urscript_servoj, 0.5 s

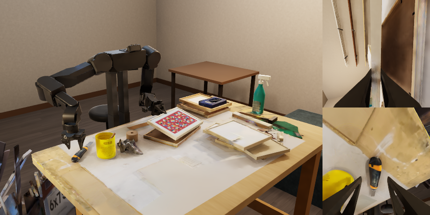R joints -22 76 34 -89 -95 -55 72, 315 -557 72, -2 4 -100, -77 -64 -1, 60. L joints -16 -5 -34 127 -84 -31 -33, 318 53 93, 97 -8 -22, -23 -4 -97, 19. Camera 1662 -1186 806, -70 63 -34, 67 74 0
servoj([-0.3791, 1.3303, 0.5907, -1.5507, -1.6534, -0.9606, 1.2541]) # right
rq_move(101) # right
servoj([-0.2709, -0.0904, -0.5939, 2.2199, -1.4704, -0.5381, -0.5712]) # left
rq_move(207) # left

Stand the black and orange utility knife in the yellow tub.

servoj([-0.4131, 1.2673, 0.6150, -1.4912, -1.6226, -0.9853, 1.2664]) # right
rq_move(98) # right
rq_move(255) # left
